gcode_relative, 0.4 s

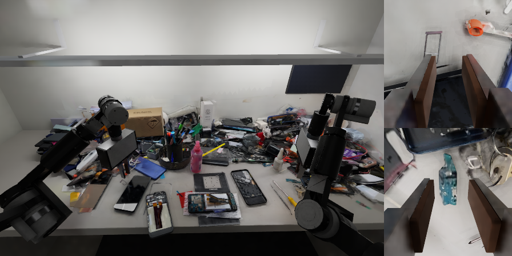R 649 -419 51, 0 0 -100, -96 29 0, 24. L 663 258 42, 0 0 -100, 90 -43 0, 19. Base. Camera 127 1 557, 86 -1 -50, -1 -100 0

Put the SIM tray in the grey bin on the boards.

T1 G91 G1 X0.0 Y0.0 Z0.0 A0.0 B0.0 C0.0 S23.6
T2 G91 G1 X-17.2 Y4.7 Z-24.4 A0.0 B-0.1 C-10.6 S19.0
